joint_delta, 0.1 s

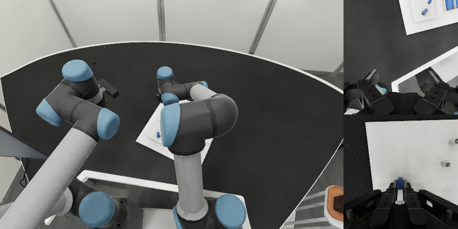R joints -168 -57 98 -131 -90 39, 586 9 38, 0 0 -100, -46 -89 0, 9. L joints -204 -117 115 -88 -90 18, 328 246 327, 0 0 -100, -67 -75 0, 85. Camera -84 -46 1051, 52 2 -86, 2 -100 -2

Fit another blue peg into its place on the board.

R500483492524500500491
